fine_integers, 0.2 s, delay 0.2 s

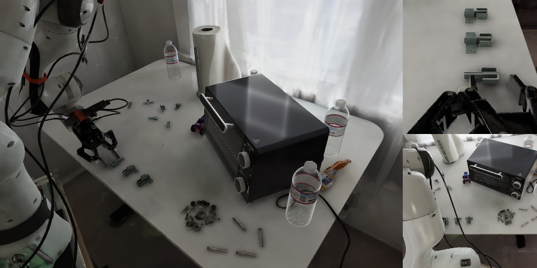R 226 232 14, 25 -78 -58, -95 -30 0, 47. Camera 190 -541 647, 35 70 -62, 86 -51 -9
22562,23246,1388,19322,-14070,9955,4653

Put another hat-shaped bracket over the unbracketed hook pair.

22665,23454,1750,19303,-13987,10058,4604
